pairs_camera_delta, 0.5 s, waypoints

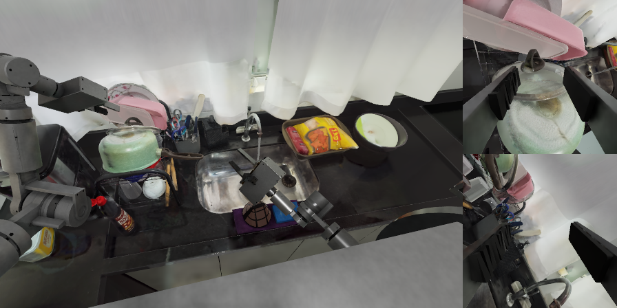R 20 14 806, -69 -68 26, 46 -68 -57, 60. L -414 -151 749, 31 11 94, 94 -15 -30, 46. Base. Head -11 52. Camera 892, 0 -62 -78

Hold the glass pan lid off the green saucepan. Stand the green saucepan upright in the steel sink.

R: position x=-108 y=+26 z=-30 rotation rx=+2.5 ry=-0.7 rz=-8.0 grip=+1 | L: position x=+9 y=+8 z=+58 rotation rx=-0.1 ry=+0.2 rz=+0.3 grip=-1 | base forward=+0 left=+0 turn_left=+0.0
